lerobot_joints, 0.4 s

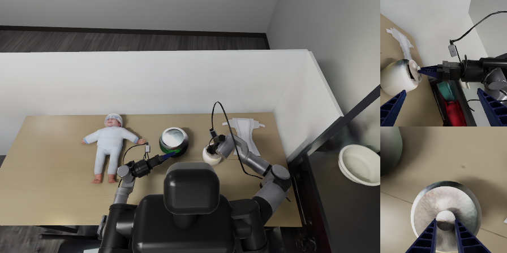R joints -51 -54 46 -101 -52 68 -57, 473 -178 144, 44 17 -88, 35 -94 -1, 26. L joints -8 23 -2 -89 118 59 117, 403 68 241, 48 -88 6, -34 -12 93, 102. Camera -93 -20 1284, 54 -1 -84, -2 -100 0
{"right_j1.pos": -50.7, "right_j2.pos": -53.7, "right_j3.pos": 46.5, "right_j4.pos": -100.7, "right_j5.pos": -52.0, "right_j6.pos": 68.2, "right_j7.pos": -57.3, "right_grip.pos": 25, "left_j1.pos": -8.0, "left_j2.pos": 23.4, "left_j3.pos": -1.9, "left_j4.pos": -88.7, "left_j5.pos": 118.3, "left_j6.pos": 59.3, "left_j7.pos": 117.2, "left_grip.pos": 99}

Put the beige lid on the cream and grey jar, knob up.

{"right_j1.pos": -49.6, "right_j2.pos": -53.0, "right_j3.pos": 47.1, "right_j4.pos": -99.4, "right_j5.pos": -50.9, "right_j6.pos": 66.6, "right_j7.pos": -57.8, "right_grip.pos": 39, "left_j1.pos": -8.0, "left_j2.pos": 23.4, "left_j3.pos": -1.9, "left_j4.pos": -88.7, "left_j5.pos": 118.3, "left_j6.pos": 59.3, "left_j7.pos": 117.2, "left_grip.pos": 100}
